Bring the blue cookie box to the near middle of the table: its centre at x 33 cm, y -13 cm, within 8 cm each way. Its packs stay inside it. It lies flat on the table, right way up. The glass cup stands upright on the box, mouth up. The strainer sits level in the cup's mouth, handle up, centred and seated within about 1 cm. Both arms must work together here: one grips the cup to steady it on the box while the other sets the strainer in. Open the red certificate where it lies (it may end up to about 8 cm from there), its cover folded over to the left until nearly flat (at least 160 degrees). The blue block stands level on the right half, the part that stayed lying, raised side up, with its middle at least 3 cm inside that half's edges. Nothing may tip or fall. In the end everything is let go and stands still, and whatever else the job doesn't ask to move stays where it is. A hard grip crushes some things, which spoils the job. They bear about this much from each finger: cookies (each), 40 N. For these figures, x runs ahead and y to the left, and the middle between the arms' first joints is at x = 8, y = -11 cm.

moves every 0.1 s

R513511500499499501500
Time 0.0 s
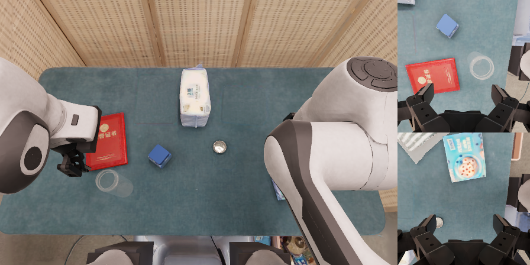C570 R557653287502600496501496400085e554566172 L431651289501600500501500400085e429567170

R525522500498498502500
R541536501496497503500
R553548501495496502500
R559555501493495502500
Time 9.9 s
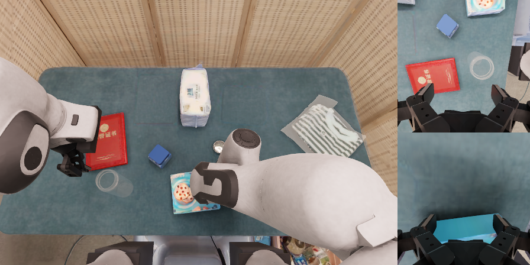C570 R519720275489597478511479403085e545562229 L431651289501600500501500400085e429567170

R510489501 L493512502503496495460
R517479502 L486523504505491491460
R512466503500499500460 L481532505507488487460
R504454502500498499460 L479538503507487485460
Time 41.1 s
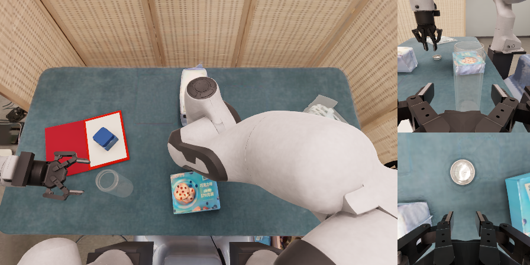C570 R505704316502600499489499401034e542565237 L414689279596527496495502400085e378577212

R539502499501492503500 L498501493497504498500
R533500501501493502500 L497501496497503498500
R529499502501494502500 L496500499
R523499503501495502500 L496500501
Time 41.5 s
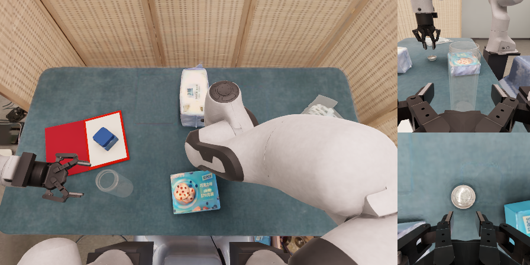C570 R517706314502600498496498400034e545564235 L414689278596526492492500400085e376578212

R519498503502495502500 L496500501
R513498504502496502500 L498500500
R509497504501497502500
R504496505501498502500
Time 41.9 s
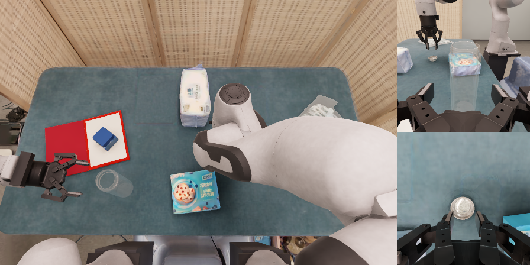C570 R522707314502600499499499400034e547563235 L413689278597525492492500400085e375579211

R501495506
R499495506
R498495506
R498495506
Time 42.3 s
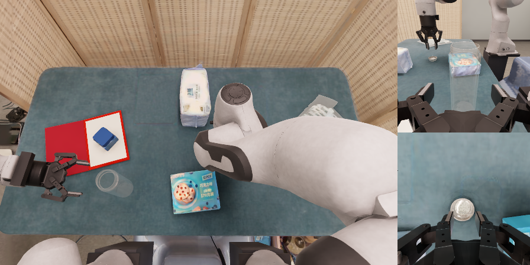C570 R523707314502600499500499400034e547563235 L414689278597525492492500400085e375579212

R498495506
R498496505
R498497504
R498499503
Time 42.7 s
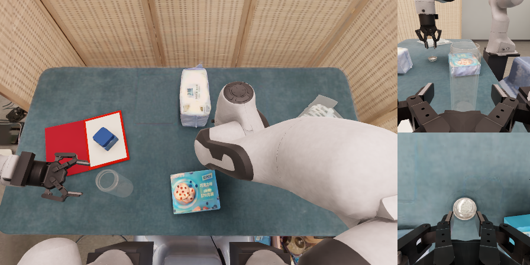C570 R523705315501600500500500400034e547563234 L414689278597525492492500400085e375579212

R497500502
R497501501
R498501501
R498501501
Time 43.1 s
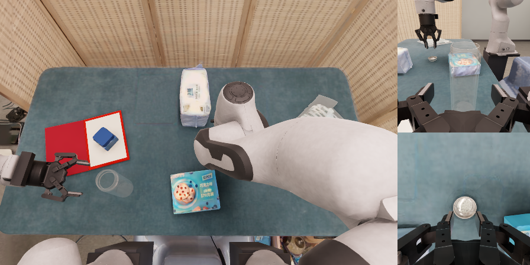C570 R522705315500600500500500400034e547563234 L414689278597525492492500400085e375579212

hold
hold
hold
hold
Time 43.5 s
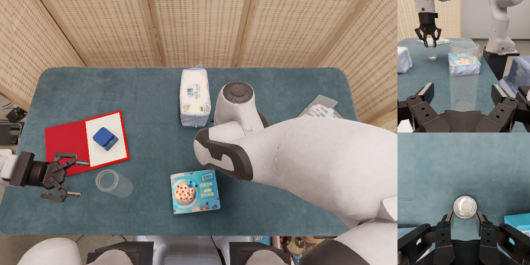C570 R522705315500600500500500400034e547563234 L413689278596526492492500400085e375579212

hold
hold
hold
hold
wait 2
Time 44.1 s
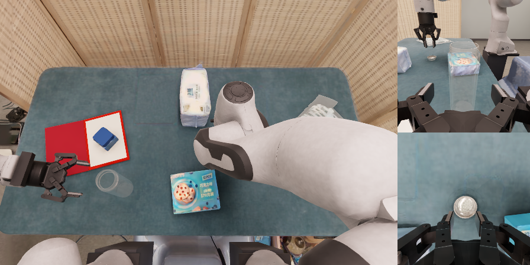C570 R522705315500600500500500400034e547563234 L414689278596526492491499400085e375579212

hold
hold
hold
hold
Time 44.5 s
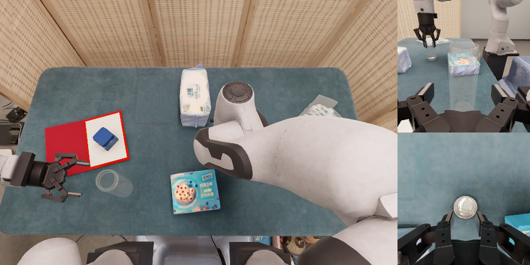C570 R522706315500600500500500400034e547563235 L414689278596526492491499400085e375579212

hold
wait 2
R500500500500493500500 L510503500
R500501500500485500500 L521505498
R500503500500478500500 L530508497
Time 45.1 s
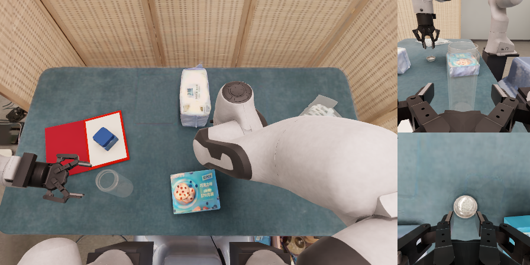C570 R522706315500600500508500400034e547563235 L416689277597525491491499400085e376579212

R501504500500474500500 L535510498
R502505500500472500500 L534509499
R502505501501471500500 L531508501
R501505501501471500500 L527507502e501499499
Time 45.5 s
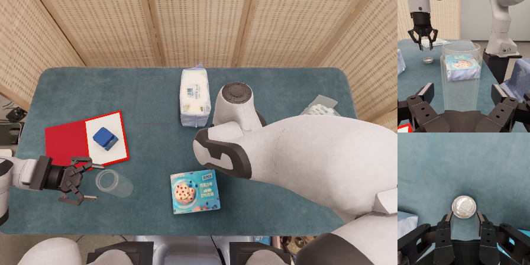C570 R522707315500600499534499406034e547564236 L426692275597524491491499400085e376578213

R501505501501471500500 L524507502e500500499
R501505501501471500500 L521505503
R501505502501471500500 L519504503
R502505502501471500500 L517503504
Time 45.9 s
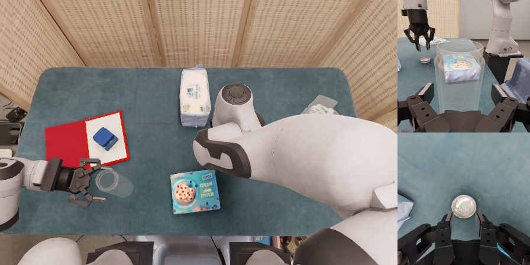C570 R521708314500600498558499419034e547564237 L431694274596525490491499400085e377578214

R502505502502471500500 L515503505
R502505502502471500500 L512502506
R502505502502472499500 L510502506
R502505501502474499500 L508501507
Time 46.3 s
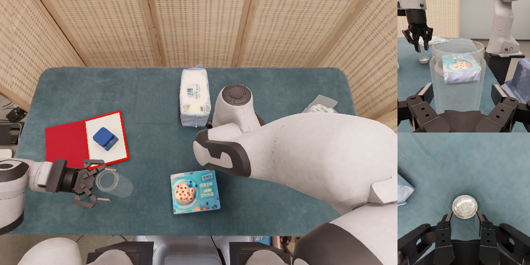C570 R521709314499600499578500437034e547564238 L434695274596525491491498400085e377578214

R503505501502475499500 L506500507
R504505502502476499500 L505500507
R504505502502477499500 L504500508
R505504502502479498500 L504500508
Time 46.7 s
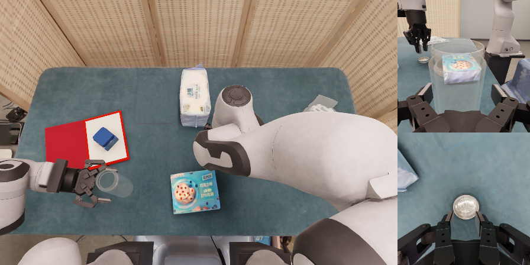C570 R520710314498600499589501454034e548565239 L434695274596526491491499400085e377578214

R504504501502480498500 L504500508
R504507501502482498500 L504499506
R504510502502483499500 L503499504
R504515502501488499500 L502500503
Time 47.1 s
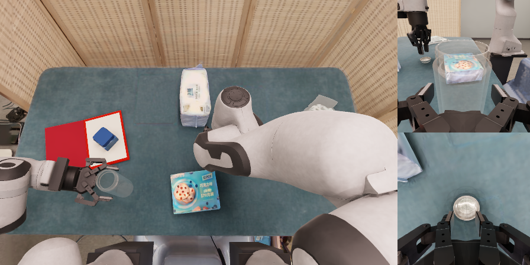C570 R520711314498600499595501468034e548565240 L435695275596526491491499400085e377578214

R505519502501491498500 L501500502
R505519502501494498500
R504518503502495498500
R504514504502496499500
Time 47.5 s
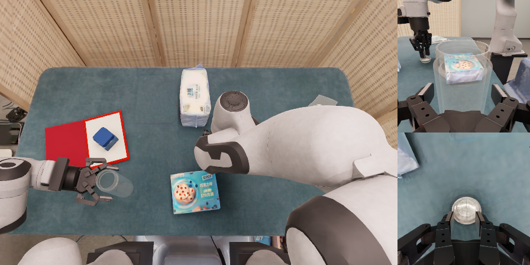C570 R520716314499600498596501472034e547567244 L435695275596526492491499400085e377578214

R505511504502497499500
R506507504502498498500
R506503504502497498500
R506501504502497498500
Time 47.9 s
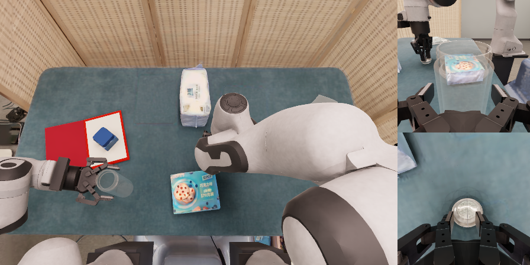C570 R520719314498600498596501472034e547568246 L436695276596526492492500400085e376578214

R506500504502498498500 L498500500
R506501504502498498500 L498500500
R506501503502498498500 L497500500
R505501503 L497500500
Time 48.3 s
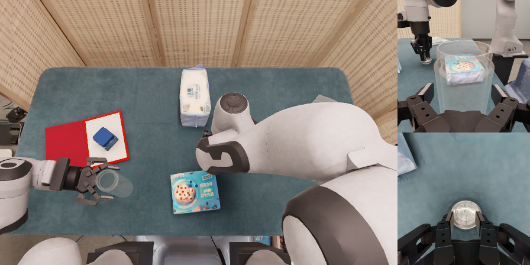C570 R521718315499600499596501474034e548568246 L436695276596525492492500400085e376579214

R503501501 L498500500
hold
hold
R499500498
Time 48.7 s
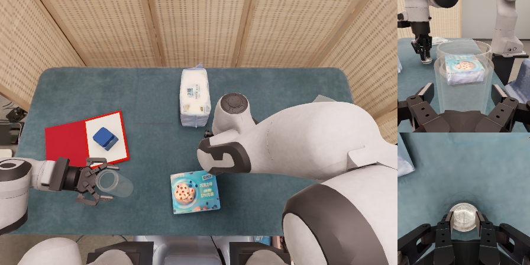C570 R522719315500600500597500474034e548569246 L436695276596525492492500400085e376579214

R499500498
hold
hold
hold
hold
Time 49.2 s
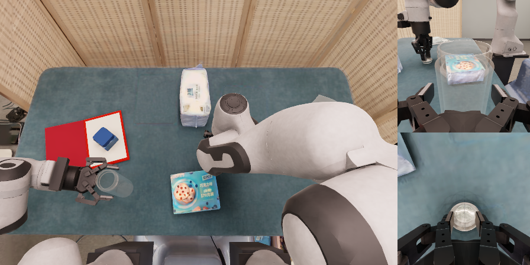C570 R521719315500600500596500474034e548569246 L435695276596526493492500400085e376579214

hold
hold
hold
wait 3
R500499500500500500466 L500500499500501500460
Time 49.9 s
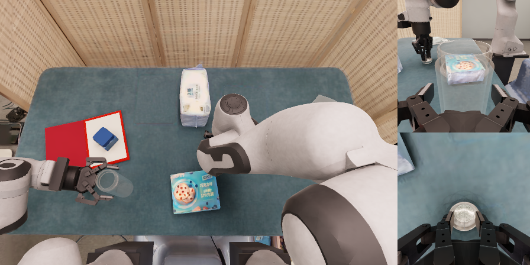C570 R522719315500600500596500474034e547569246 L435695276596526493492500400084e376579214

R500499500500500500466 L500500499500501500460
R500499500500500500467 L500500499500501500460
R500500499500500500482 L500500499500501500460
L500500499500501500460
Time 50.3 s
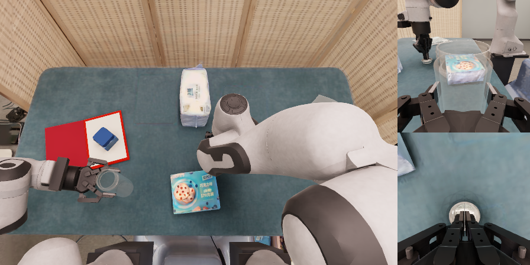C570 R522719315500600500596500474002e547569246 L435695276596526493492500400064e376579214

L500500499500501500460
L500500499500501500460
hold
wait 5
R500483500 L500484500
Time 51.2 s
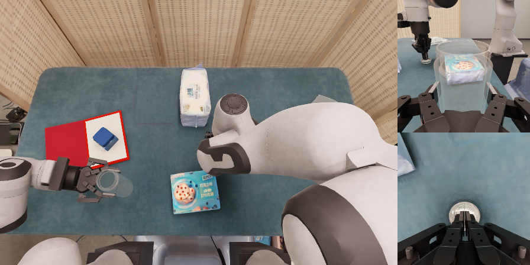C570 R522719315500600500596500474002e548568245 L435695276596526492491500400064e376578213

R500467500 L500469500
R500445499 L509456499
R499428498 L516450499499500502490
R498415495 L536461495498501504490e576453503
